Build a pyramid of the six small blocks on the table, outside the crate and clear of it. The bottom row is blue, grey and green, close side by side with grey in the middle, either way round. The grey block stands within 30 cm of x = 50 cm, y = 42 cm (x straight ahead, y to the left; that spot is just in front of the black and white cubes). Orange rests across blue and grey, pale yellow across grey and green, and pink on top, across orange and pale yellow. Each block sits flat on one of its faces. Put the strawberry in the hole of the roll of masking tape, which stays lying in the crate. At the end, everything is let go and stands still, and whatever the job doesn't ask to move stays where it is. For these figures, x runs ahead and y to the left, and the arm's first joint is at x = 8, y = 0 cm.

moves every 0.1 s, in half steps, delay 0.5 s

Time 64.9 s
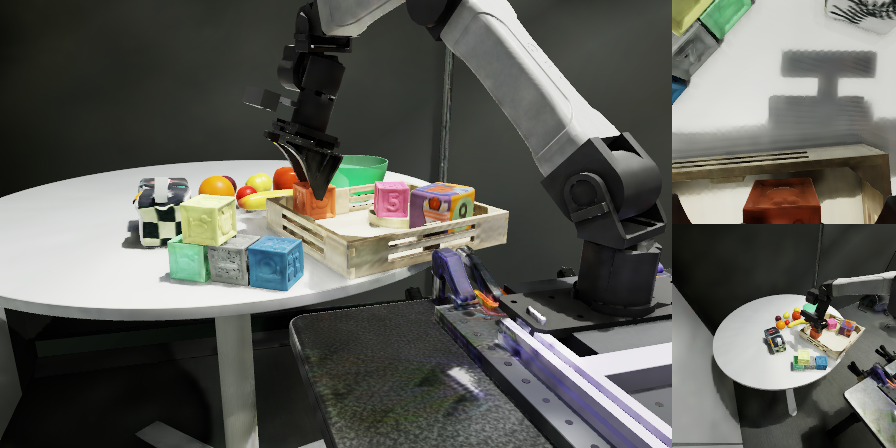C517 R485548460468594488458497591045

R472446436507564507490
R468448439510564508490
R465452442510564510490
R464456440510564510490
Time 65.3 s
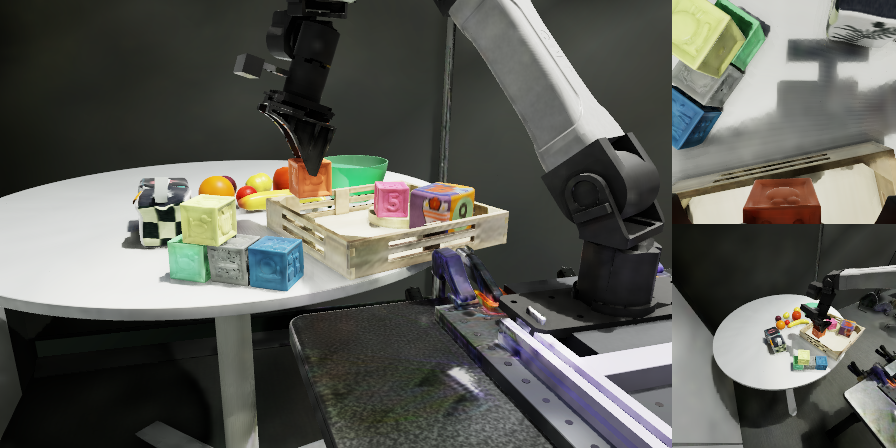C517 R485541445471595487474505596045

R463464436510556510490
R461468434510546512490
R461472434508536513490
R460488449508526513490
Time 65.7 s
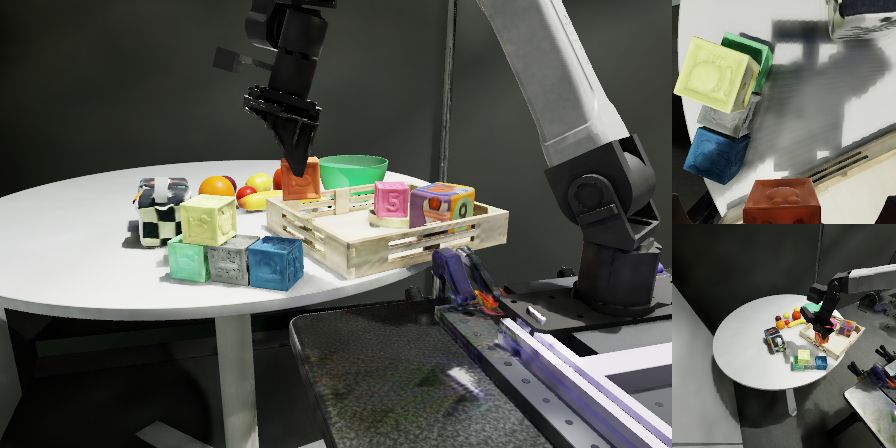C517 R482539432471596496501505600045

R459498467508518513490
R464504482508514513490
R469504498508510511490
R473506507506508511490
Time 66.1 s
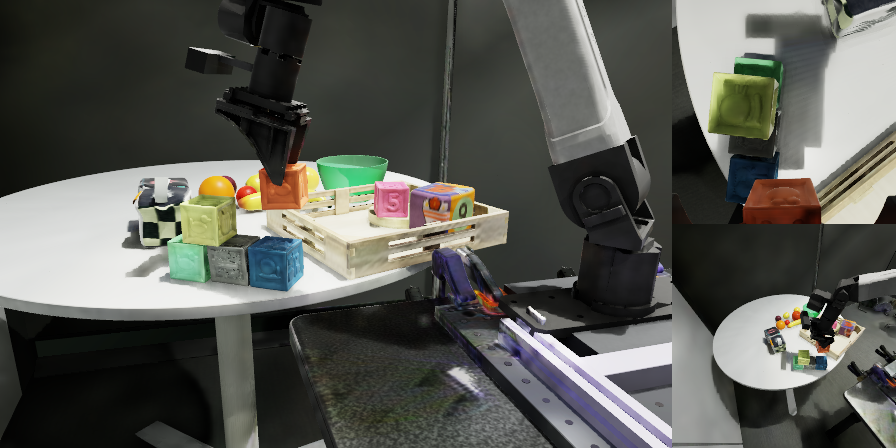C517 R477540419472596503521504598045

R478508510506504509490
R481514510503502506490
R489512506
R489508504
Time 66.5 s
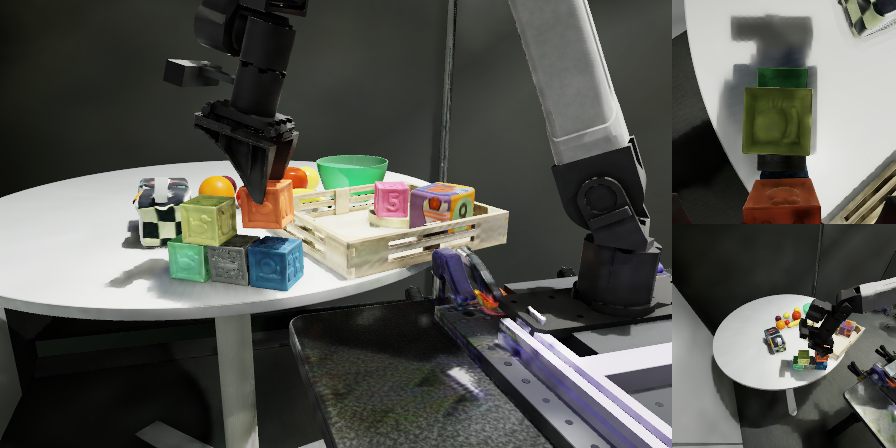C517 R473544413471595506527502596044

R489506504
R489506504
R488510502
R492508501
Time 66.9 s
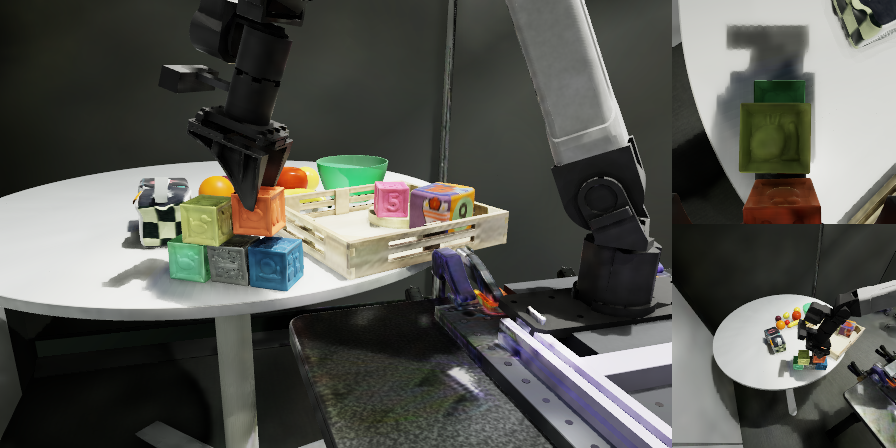C517 R471546415469595507528502596044

R494502501
R494496499
R494494499
R494494499
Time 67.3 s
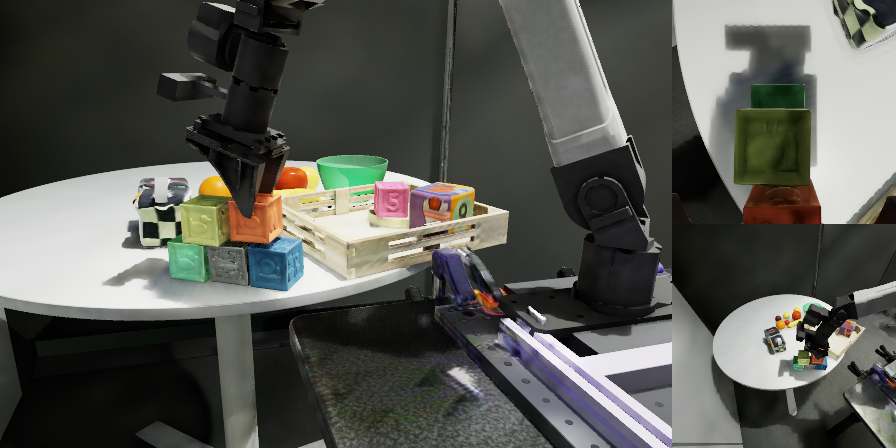C517 R470548415468595507528502596044

R496494499
R496494499
R498494500
R498496500
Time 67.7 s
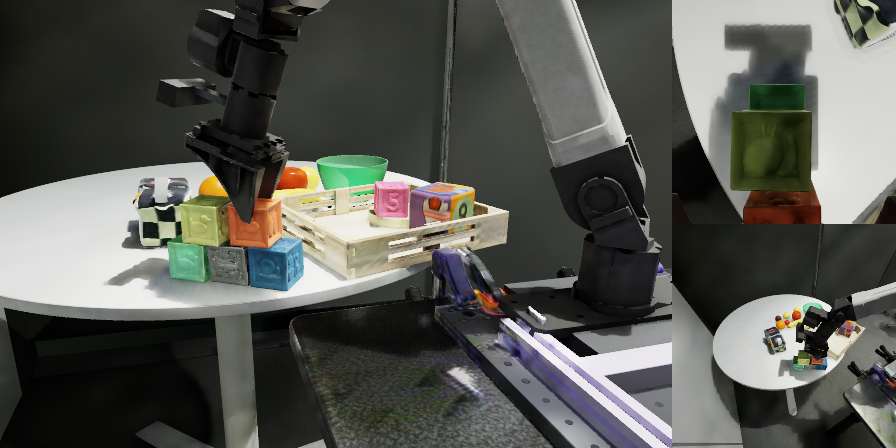C517 R470549415468595508528502596044

R498496500
R500496500
R500496500
R500496500
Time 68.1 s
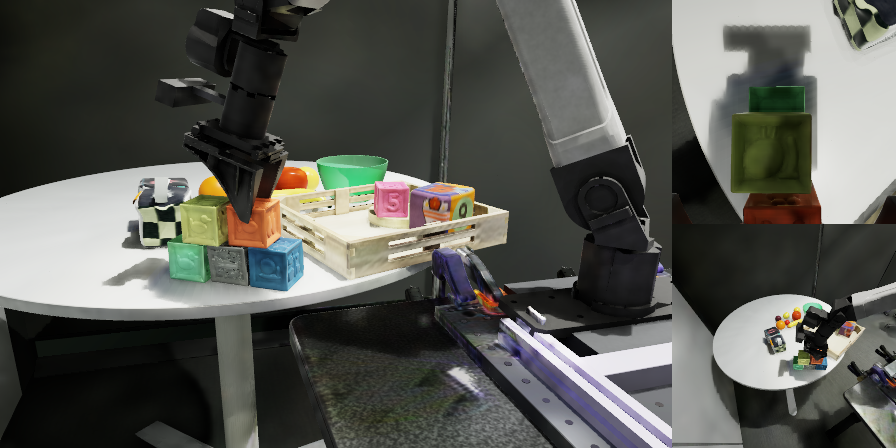C517 R469549415468594508529501596044

R500496500
R500496500
R500496500
R500496500
R500496500500500500530
R500496500500500500530
R500496500500500500529
R500496500502500500509
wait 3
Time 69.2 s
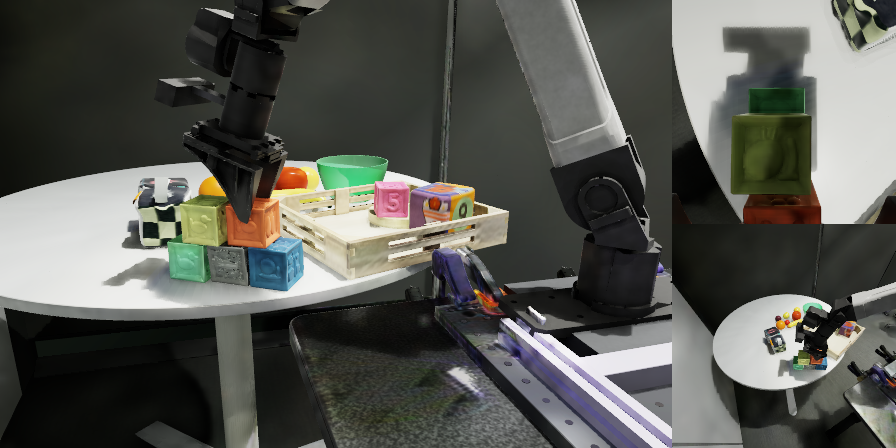C517 R469549415468594508529501596064

R500496502
R502474500
R502450500
R512416512
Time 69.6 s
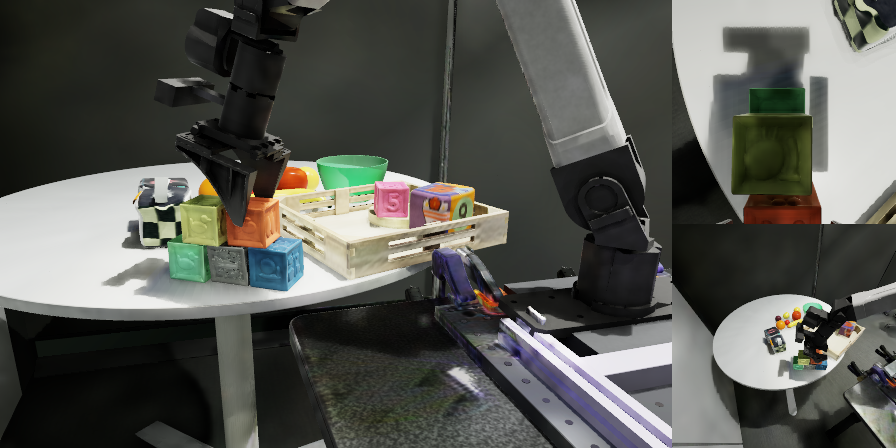C517 R469549415468594508528501596074

R521390527
R543408545500496502500
R563440555500492498500
R580474560497488493500
R560498536494488491500
R549498534495482495500
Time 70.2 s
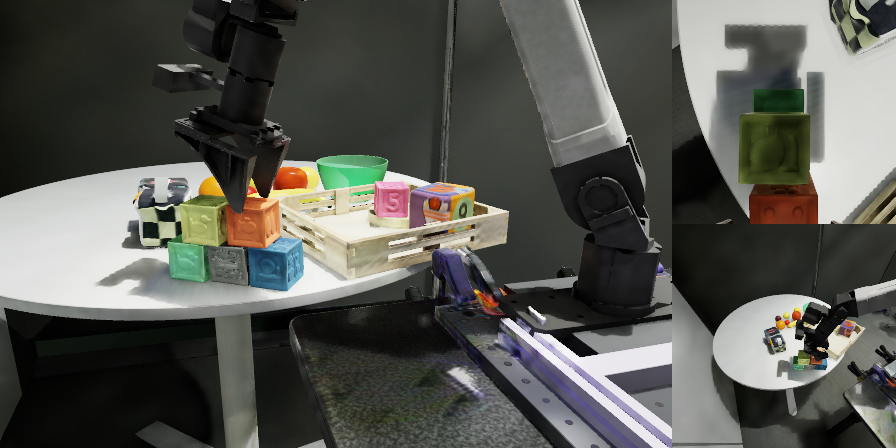C517 R468540416467594509528501596074

R547492542496480499500
R553490553498478500500
R541492545498484500500
R544496549498484500500
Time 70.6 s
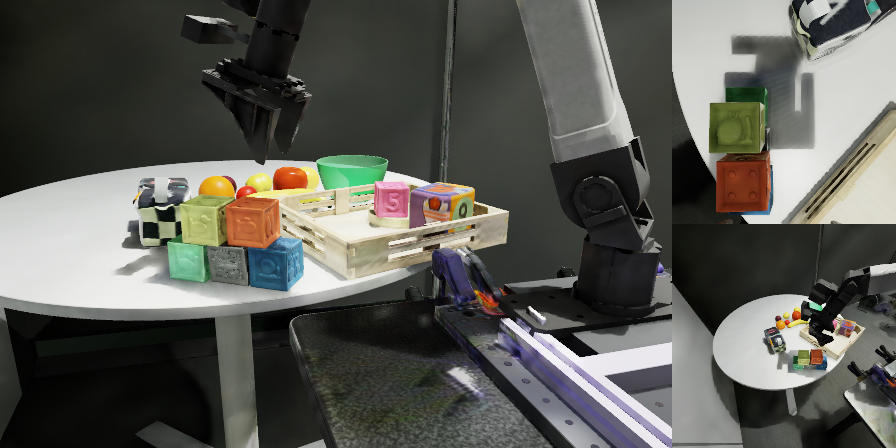C517 R479532427467594511529499596074

R546500548498480498500
R551504556498478498500
R541510543496482499500
R545522544493482497500
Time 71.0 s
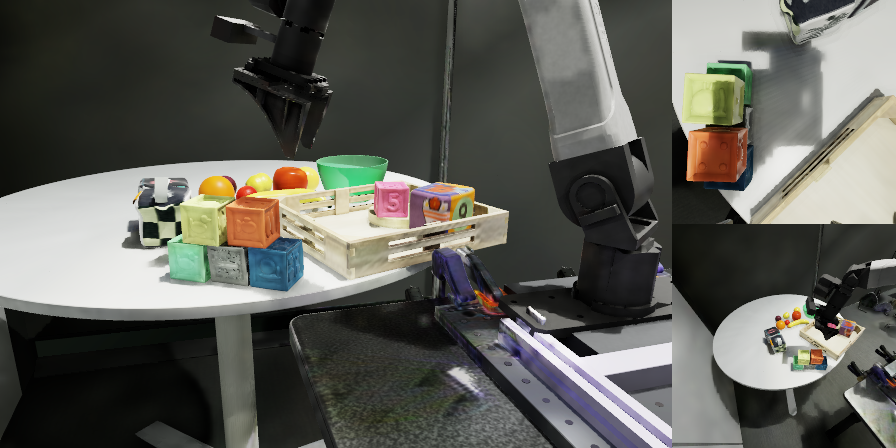C517 R486530434467594509524499597074

R545528546493480495500
R551528556493478495500
R538524542493482497500
R543526545493482497500
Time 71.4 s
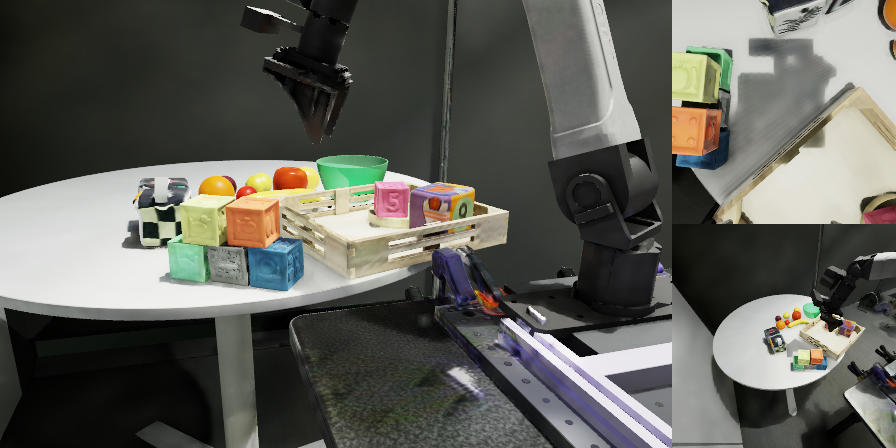C517 R494527442465593509519497598074

R545528546493480497500
R551530556493478497500
R540530541491484498500
R547534542491484498500
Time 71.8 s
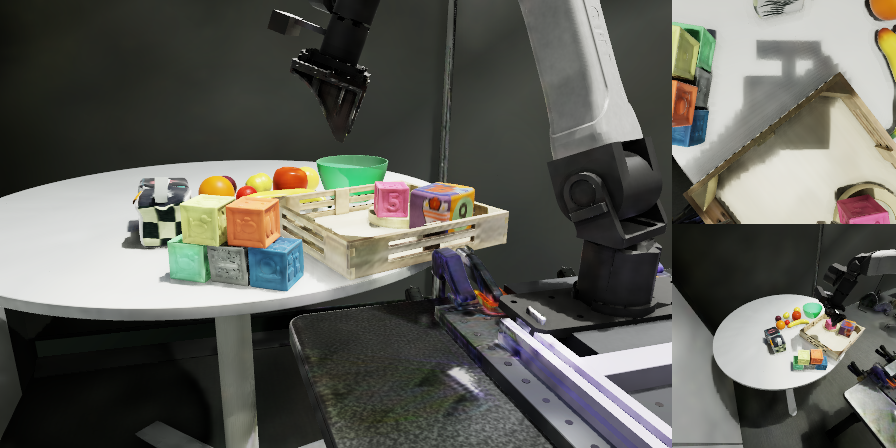C517 R501528451466594507513497599074

R547536542492482500500
R548540550492480500500
R538538538492484500500
R535542534492486500500
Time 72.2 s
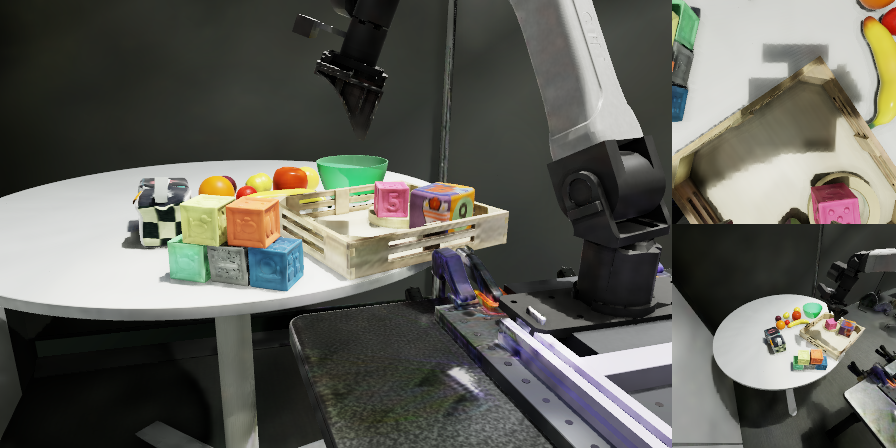C517 R509529459466594505507497600074

R527542525492488500500
R523542526492488501500
R521542523492490501500
R520538519492492501500
